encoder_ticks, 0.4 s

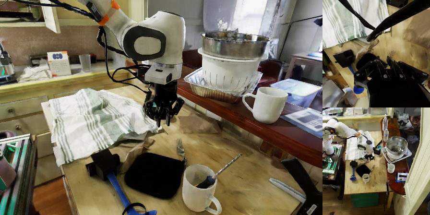R joints -11 11 2 -124 -1 134 88, 547 -86 115, -2 1 -100, 99 -11 -2, 31. Camera 285 -588 467, 40 79 -46, 90 -43 4
1919,2169,2076,638,2031,3572,3051,31

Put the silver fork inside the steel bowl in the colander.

1890,2252,2051,714,2040,3592,3066,32
